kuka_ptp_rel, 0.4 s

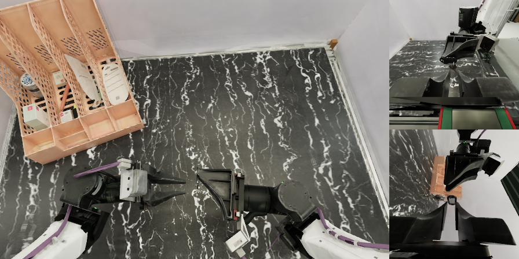R joints 31 88 22 66 -49 -89, 270 -21 188, 17 98 -1, 2 1 100, 21. L joints -22 90 33 55 69 0, 254 31 184, -1 -100 -1, -100 1 2, 17. Camera 156 4 750, 38 -3 -92, -8 -100 0

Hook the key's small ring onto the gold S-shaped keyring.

R: PTP_REL {A1 -0.21, A2 0.30, A3 0.02, A4 0.17, A5 -0.40, A6 -0.16}
R: GRIP(14.8)
L: GRIP(17.0)
